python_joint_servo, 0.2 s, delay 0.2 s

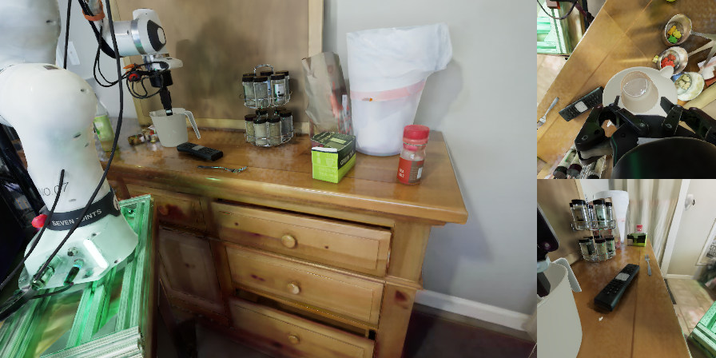R joints 40 13 31 -123 -10 133 76, 186 524 101, -1 0 -100, -2 100 0, 87. Camera 227 -579 348, 25 85 -46, 94 -32 -8
arm.servo_j([0.693, 0.223, 0.544, -2.154, -0.169, 2.321, 1.335])
arm.gripper.move(0.087)

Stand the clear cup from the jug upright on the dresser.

arm.servo_j([0.706, 0.206, 0.548, -2.186, -0.167, 2.339, 1.356])
